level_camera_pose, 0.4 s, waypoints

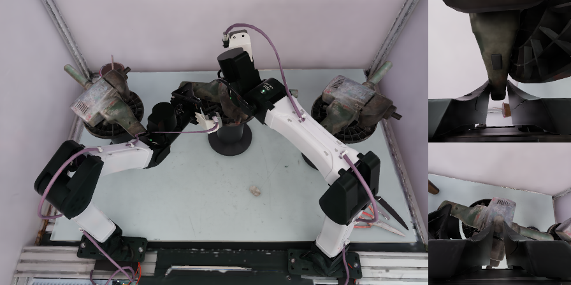R 47 648 597, -1 45 89, 99 -14 8, 24. L -98 729 632, 53 6 85, 11 98 -14, 39. Camera 967, -3 85 52, 100 4 0
R512662399499545589599486508024 L475682408553506585511598486039

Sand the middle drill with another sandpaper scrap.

R510664393496548588599489510000 L475682408553506585511598486000
